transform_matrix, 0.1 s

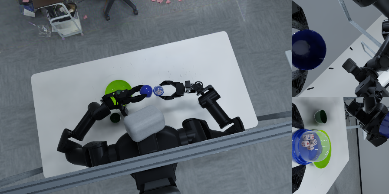R 322 -155 185, 21 94 -26, 98 -22 1, 71. L 300 -63 368, -2 -96 29, 71 -22 -67, 72. Camera 53 -3 1477, 19 -4 -98, -23 -97 0
right matrix: 0.051 0.975 0.214 0.322 0.254 -0.220 0.942 -0.155 0.966 0.006 -0.259 0.185; gripper: 0.071
left matrix: -0.706 0.708 -0.019 0.300 -0.193 -0.217 -0.957 -0.063 -0.681 -0.672 0.290 0.368; gripper: 0.072

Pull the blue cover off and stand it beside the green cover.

right matrix: 0.079 0.955 0.287 0.331 0.272 -0.297 0.915 -0.180 0.959 0.006 -0.283 0.151; gripper: 0.045
left matrix: -0.876 0.481 0.002 0.291 -0.078 -0.137 -0.988 -0.040 -0.475 -0.866 0.157 0.368; gripper: 0.045
